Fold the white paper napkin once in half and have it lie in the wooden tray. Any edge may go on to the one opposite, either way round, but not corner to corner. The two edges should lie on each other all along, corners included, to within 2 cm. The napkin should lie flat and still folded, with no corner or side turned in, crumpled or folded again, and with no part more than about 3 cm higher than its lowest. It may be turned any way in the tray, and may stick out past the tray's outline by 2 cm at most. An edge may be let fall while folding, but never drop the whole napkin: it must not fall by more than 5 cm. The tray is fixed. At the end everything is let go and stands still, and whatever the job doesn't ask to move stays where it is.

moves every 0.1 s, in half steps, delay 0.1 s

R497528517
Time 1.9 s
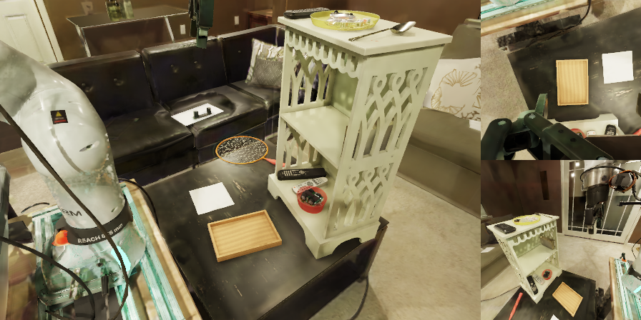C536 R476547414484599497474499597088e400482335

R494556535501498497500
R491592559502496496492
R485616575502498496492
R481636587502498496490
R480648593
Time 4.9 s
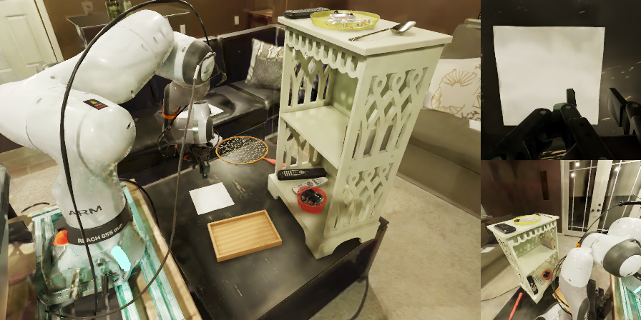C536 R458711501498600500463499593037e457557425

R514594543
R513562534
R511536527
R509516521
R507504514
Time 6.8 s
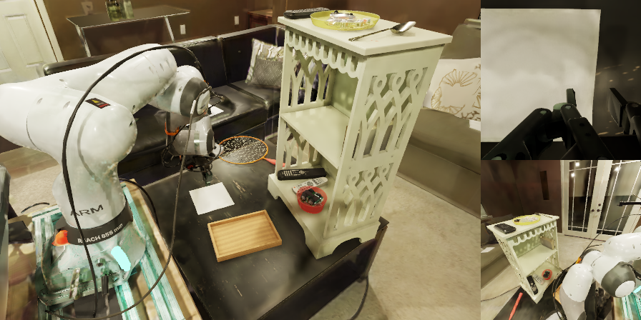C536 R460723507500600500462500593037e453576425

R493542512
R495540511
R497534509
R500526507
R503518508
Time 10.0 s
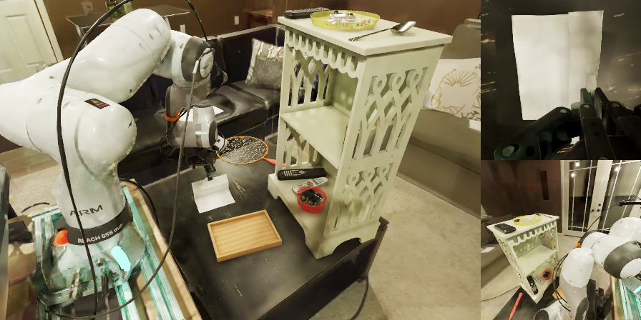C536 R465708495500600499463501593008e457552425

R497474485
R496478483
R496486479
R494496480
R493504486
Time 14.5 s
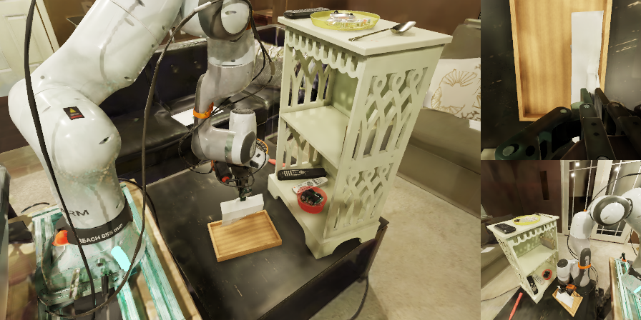C536 R501692438499600498471501596008e481525401

R525572421
R527572422
R528564431
R529560440
R524548467
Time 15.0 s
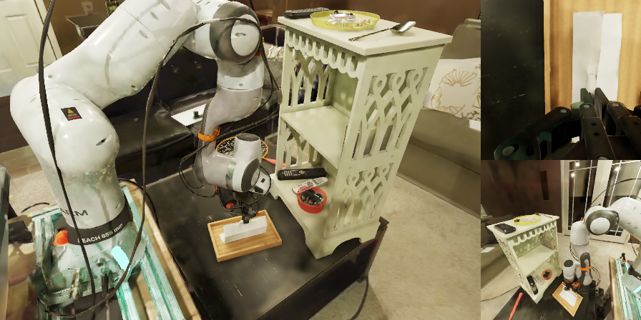C536 R504705424498600498470501595008e486535401

R518538491504500495491
R507532529504500495491
R499528556
R490538576
R485548582
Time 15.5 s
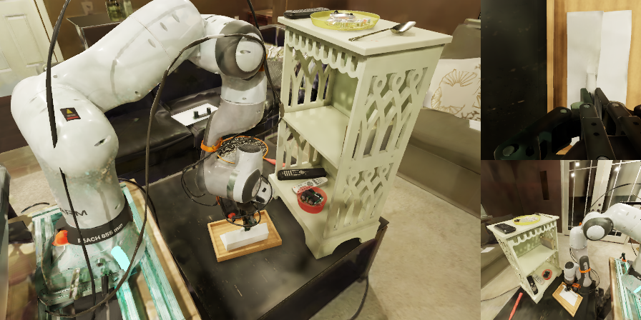C536 R503712428498600501468499595008e487544403

R485558575
R488564565498504497491
R496562548498506497491
R501556538498506497491
R507542522498506497491
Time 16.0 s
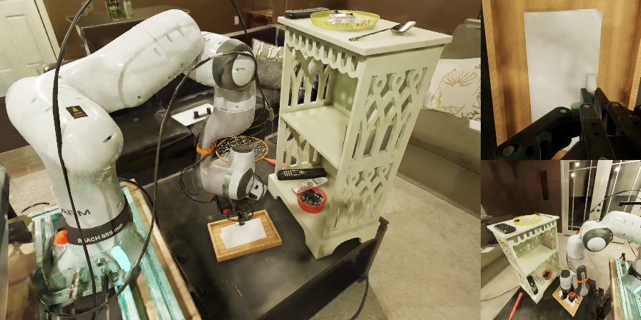C536 R499721440499600501468498595008e483552408

R509530513498504497491
R511518505496504498491
R509508503496504498491
R508502502496504498491
R507500500498504497491
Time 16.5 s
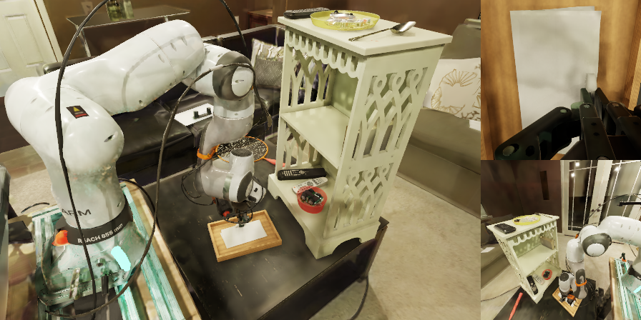C536 R499725443499600501468498595008e482557409

R506498498498504497491
R505498497496504498491
R505498497
R507498496
R507498496
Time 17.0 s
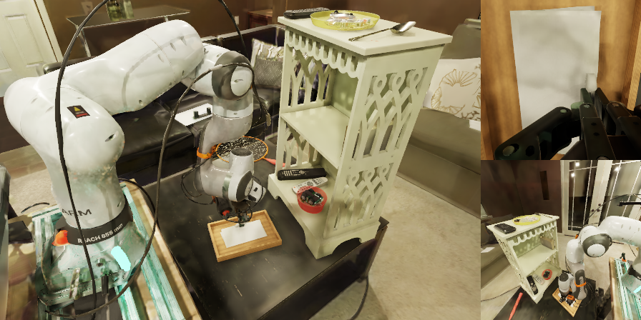C536 R499725443500600500470500595008e482557410

R504498495
R502498496
hold
hold
hold
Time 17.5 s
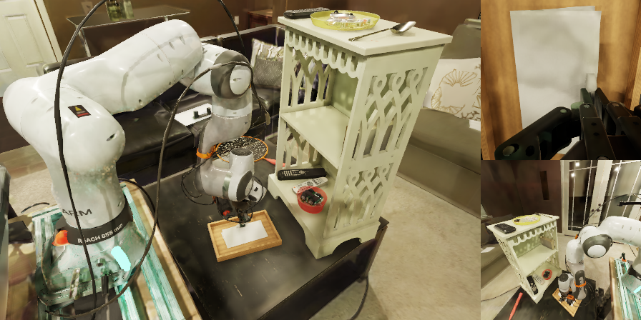C536 R500725442500600500470500595008e481557411

hold
R500498500500500500515
R500498500500500500515
R500498500500500500515
R500498500500500500507
hold
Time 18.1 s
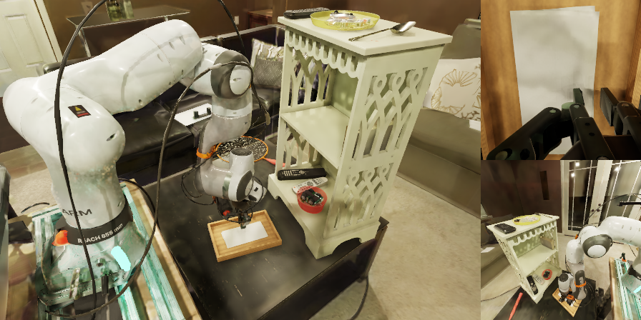C536 R500725442500600500470500595024e481557411

hold
hold
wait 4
R500472500
R500448500
R496408498500500500517
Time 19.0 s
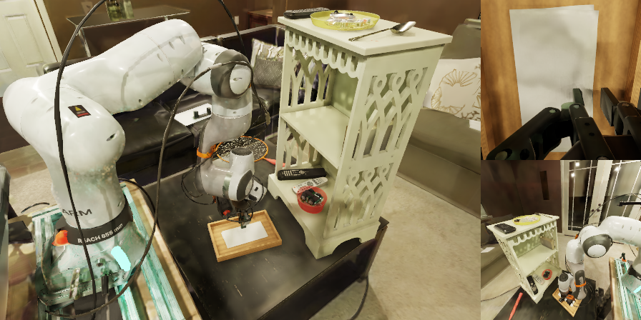C536 R501724443501600500470500595024e481554410

R494374494500500500517
R492358491498500501528
R488354489498500501518
R486376486498500504518
R481402486498500504513
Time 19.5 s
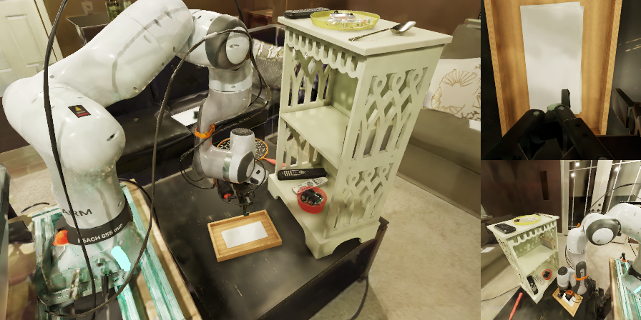C536 R502703444502600500470500595056e480538408

R481440486
R484470487
R488488489
R490496492
R493498497
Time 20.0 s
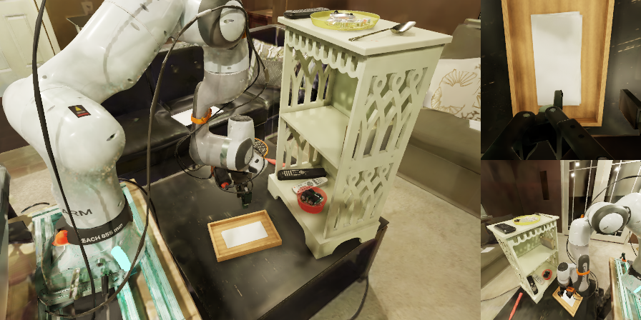C536 R500695442501600499470501595060e478529406

R497496499
R498496501
hold
hold
hold
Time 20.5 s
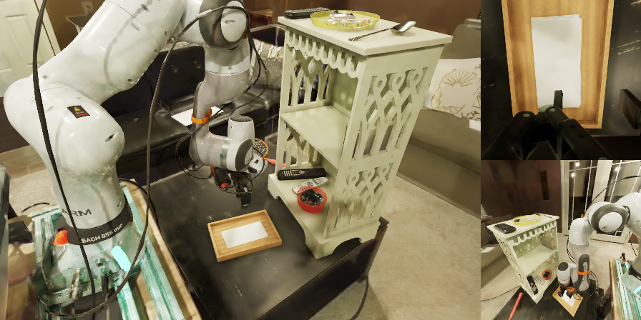C536 R500695442500600499470501596060e479528405

hold
hold
hold
hold
hold
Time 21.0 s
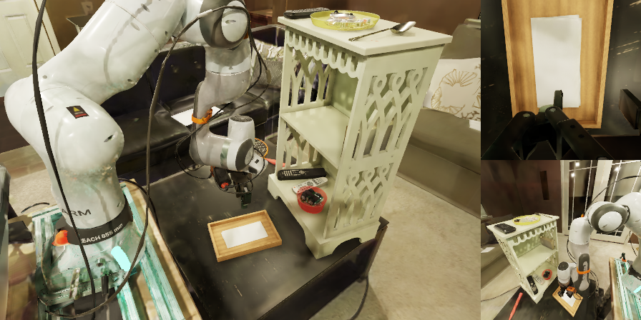C536 R500695442500600500470500595060e479528405

hold
hold
hold
hold
hold
